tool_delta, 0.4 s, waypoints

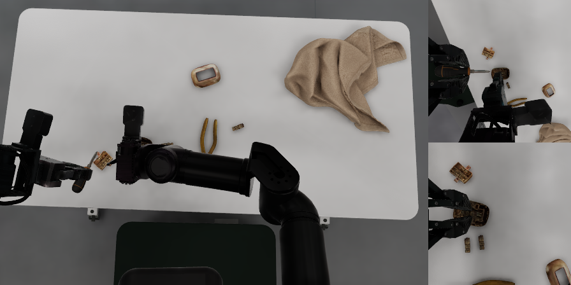R -203 1258 224, -6 96 26, 100 7 -4, 11. L -311 1102 149, 38 92 12, 90 -33 -30, 18. Camera 1291, 0 98 20, 100 0 0

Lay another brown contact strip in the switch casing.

R499501510500501500489 L500499500499500499482
